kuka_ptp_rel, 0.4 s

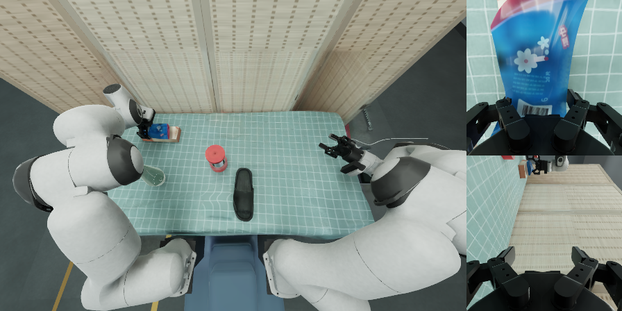R joints -37 33 -14 -116 82 77 75, 509 -455 197, 57 82 0, 0 0 100, 85. L joints 9 38 12 -98 -9 135 74, 633 472 67, -1 1 -100, -100 7 1, 71. Camera 150 -21 876, 38 1 -92, 1 -100 -1

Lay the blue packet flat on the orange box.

L: PTP_REL {A1 0.12, A2 -0.04, A3 -0.11, A4 -0.03, A5 0.13, A6 -0.02, A7 -0.07}
L: GRIP(31.1)
